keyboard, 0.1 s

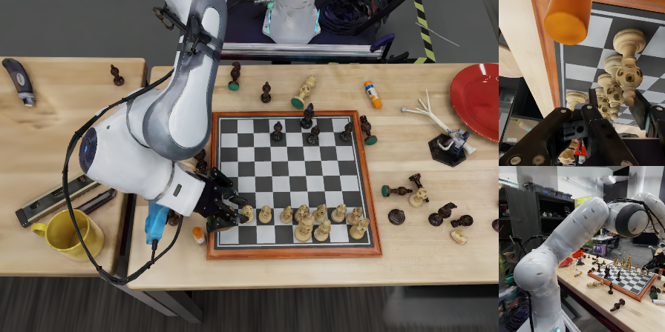R -11 769 281, 68 73 -3, -9 12 99, 34. Camera 844, 1 89 45, 100 -1 0

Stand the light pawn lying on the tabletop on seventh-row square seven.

> r12 w4 x1
